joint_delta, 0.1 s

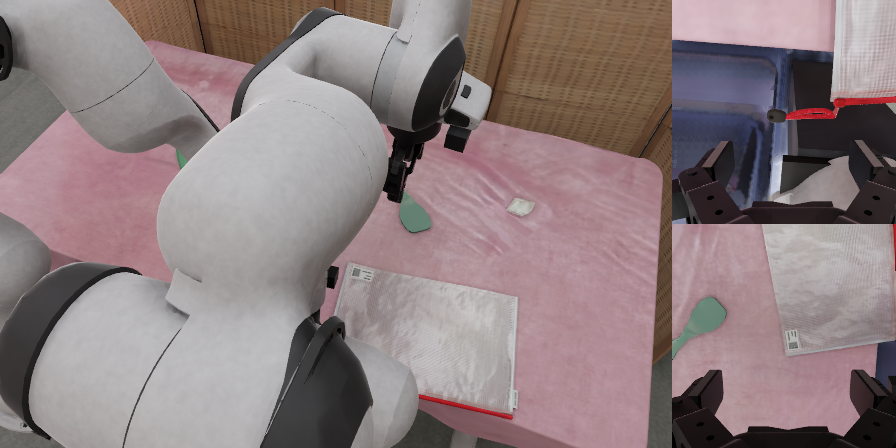R joints -1 -40 -1 -151 0 114 45, 345 -262 319, 4 1 -100, -100 3 -4, 85. L joints -7 16 -60 -148 5 152 -121, 112 -168 67, -22 -2 -98, 9 -100 0, 77. Camera -217 -372 943, 56 22 -80, 37 -93 0

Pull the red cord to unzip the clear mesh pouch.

L450522555505541520462501
